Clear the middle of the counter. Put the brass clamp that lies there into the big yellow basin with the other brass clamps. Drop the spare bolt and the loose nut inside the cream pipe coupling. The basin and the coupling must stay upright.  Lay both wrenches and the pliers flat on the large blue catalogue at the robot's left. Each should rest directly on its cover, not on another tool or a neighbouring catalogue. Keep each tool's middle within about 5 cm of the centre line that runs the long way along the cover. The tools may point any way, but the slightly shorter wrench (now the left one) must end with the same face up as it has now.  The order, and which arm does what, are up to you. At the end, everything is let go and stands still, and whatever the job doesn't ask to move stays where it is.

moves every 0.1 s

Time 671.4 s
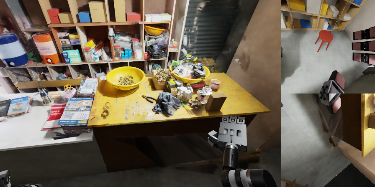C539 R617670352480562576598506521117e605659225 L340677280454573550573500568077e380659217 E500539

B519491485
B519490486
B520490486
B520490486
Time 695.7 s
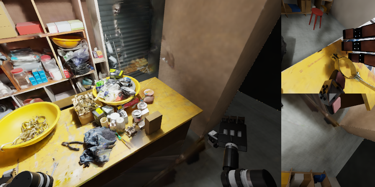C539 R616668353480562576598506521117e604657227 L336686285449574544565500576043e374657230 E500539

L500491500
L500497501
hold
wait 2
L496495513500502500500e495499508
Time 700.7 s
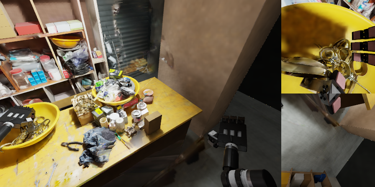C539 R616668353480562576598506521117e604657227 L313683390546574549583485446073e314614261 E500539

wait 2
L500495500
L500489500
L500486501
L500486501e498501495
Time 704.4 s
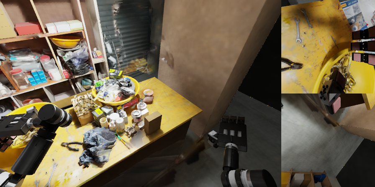C539 R616668353480562576598506521117e604657227 L345656356448546572564466569073e382638288 E500539

L520509476502489495500e519502498
L515507483501493496500e514501498
L509505490500496498500e507501498
L503503496e502500500
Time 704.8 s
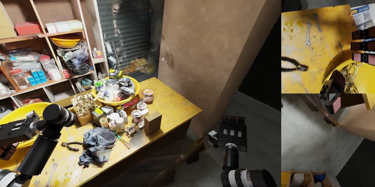C539 R616668353480562576598506521117e604657227 L350658350442546567555462574073e388639287 E500539

L501501498
hold
hold
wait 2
L508511495500500498500e504503497
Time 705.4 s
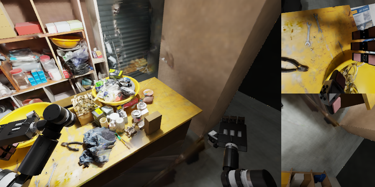C539 R616668353480562576598506521117e604657227 L351659350443547567555461574073e389639286 E500539

L527534482501497497500e514509488
L547556464501493497500e526514479
L558564447500492497500e533517471
L558558439500491499500e533516468
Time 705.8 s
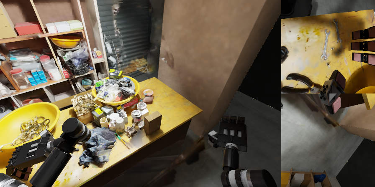C539 R616668353480562576598506521117e604657227 L372681333437547562545457578073e399645278 E500539

L548545443500492501500e529512471
L529525462499496501500e518507481
L511509485e506503492
L502502497
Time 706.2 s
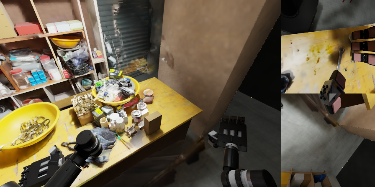C539 R616668353480562576598506521117e604657227 L382691320433546558541458581073e406647271 E500539

hold
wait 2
L500502500
L501504500
L501504500
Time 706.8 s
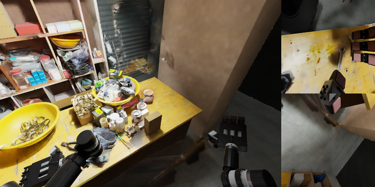C539 R616668353480562576598506521117e604657227 L383692320433546558541458581073e407647271 E500539

L501504500e515499492
L501504500e517499490
L502505497
L500503499
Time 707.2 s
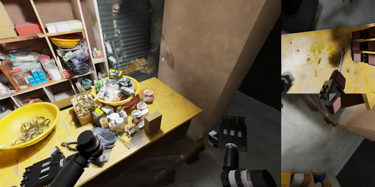C539 R616668353480562576598506521117e604657227 L383693320433546558541458581073e411647269 E500539

L500503500
L501503500e509499496
L501502500e510498495
L501503499
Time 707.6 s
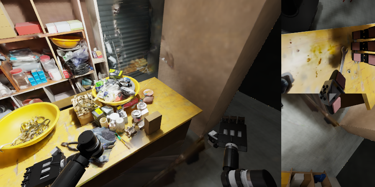C539 R616668353480562576598506521117e604657227 L383694320433546558541458581073e413647268 E500539

hold
L500502499
L500502500
L500502500
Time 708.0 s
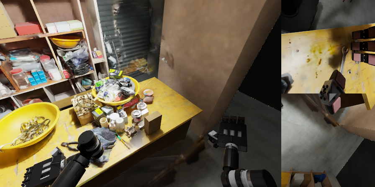C539 R616668353480562576598506521117e604657227 L383695320433546558541458581073e414646268 E500539

L500503500e506499497
L500503500e507499497
L501503498
hold
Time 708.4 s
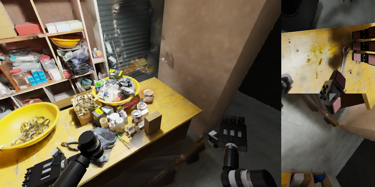C539 R616668353480562576598506521117e604657227 L383696321433546558541458581073e415646267 E500539

hold
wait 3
L499503500
L498505501
L494503498
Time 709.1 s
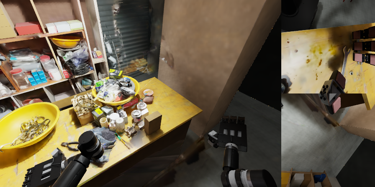C539 R616668353480562576598506521117e604657227 L383697320433546558541458581073e415646267 E500539

L489501494
L493500495
L493500496501501500500
L490500494500503500500
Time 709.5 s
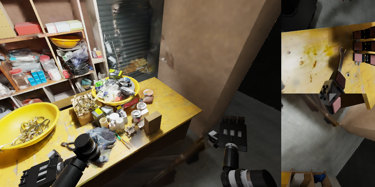C539 R616668353480562576598506521117e604657227 L379697318434546559542458580073e412649263 E500539

L489500493500505500500
L489501494500507500500
L488501493500508500500
L488500493501509500500
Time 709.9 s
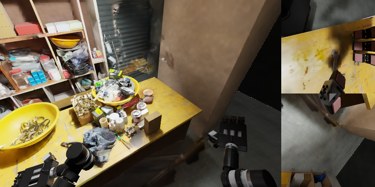C539 R616668353480562576598506521117e604657227 L374697315441547566551457575073e407653254 E500539

L491501495500506501500
L491501494500505501500
L489500494500508500500
L492500495500506500500
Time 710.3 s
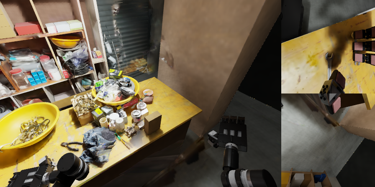C539 R616668353480562576598506521117e604657227 L370697313448546572558458569073e402656245 E500539

L491501495500505500500
L488501495500506500500
L487500493500506500500
L487500493500506500500
